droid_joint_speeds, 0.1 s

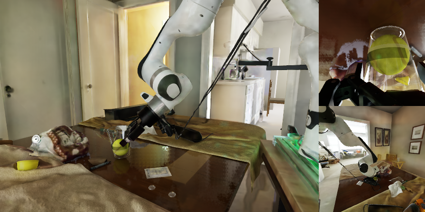R joints 19 41 -19 -114 131 148 -139, 678 38 62, 68 33 -66, -44 90 0, 84. Camera 320 717 321, 29 -94 -16, -96 -29 -1

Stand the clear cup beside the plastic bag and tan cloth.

[0.00, -0.26, -0.04, -0.20, 0.12, -0.14, -0.18, 0.06]
